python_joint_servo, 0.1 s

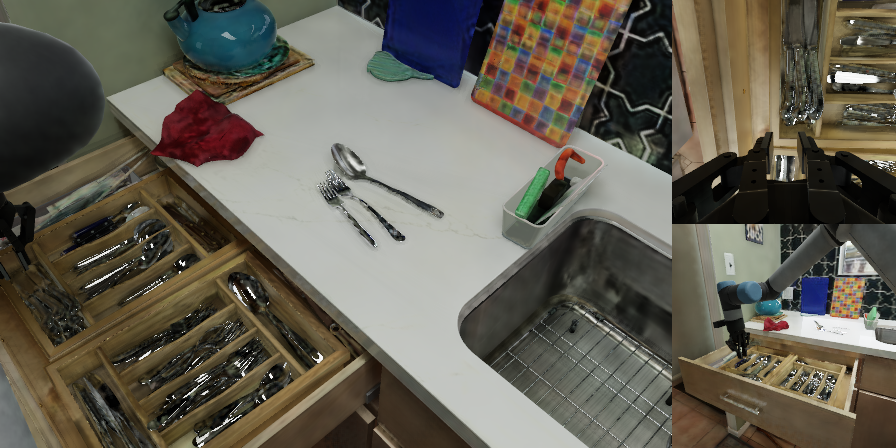R joints -172 -46 80 -115 -92 -13, 652 225 0, -16 -5 -99, 36 -93 -1, 23. Camera -130 -3 716, 66 -27 -70, -38 -92 0
arm.servo_j([-2.996, -0.802, 1.400, -2.005, -1.598, -0.223])
arm.gripper.move(0.023)

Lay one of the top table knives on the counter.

arm.servo_j([-3.134, -0.691, 1.235, -1.840, -1.438, -0.390])
